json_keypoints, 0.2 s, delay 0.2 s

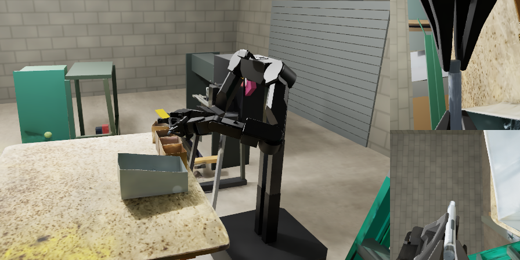R 523 83 224, 53 85 0, 0 1 -100, 9. L 541 135 225, 68 -67 -29, -26 14 -95, 9. Camera 988 1687 817, -32 -88 -34, -94 34 0
{"right": {"points": [459.5, -18.7, 223.6, 522.7, 83.3, 238.5, 522.6, 83.5, 209.6]}, "left": {"points": [459.0, 215.9, 259.6, 537.0, 137.4, 211.1, 544.6, 133.3, 238.5]}}

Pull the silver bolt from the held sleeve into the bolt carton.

{"right": {"points": [449.5, -36.1, 224.5, 512.7, 65.9, 234.9, 512.6, 66.0, 214.9]}, "left": {"points": [459.2, 216.3, 258.6, 538.1, 136.4, 215.2, 543.4, 133.7, 234.3]}}
